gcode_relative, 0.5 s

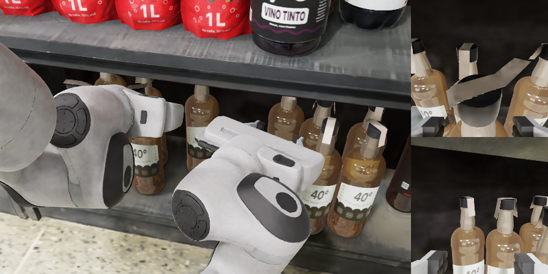R 573 -50 225, 92 -33 -21, -34 -94 0, 62. L 594 220 226, 85 1 -53, 1 -100 0, 61. Camera -23 -55 719, 74 17 -65, 22 -97 0

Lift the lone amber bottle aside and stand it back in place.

T1 G91 G1 X5.4 Y4.7 Z-0.3 A0.1 B0.2 C0.4 S63.4
T2 G91 G1 X3.9 Y-0.2 Z-0.2 A0.0 B-0.6 C0.7 S17.4
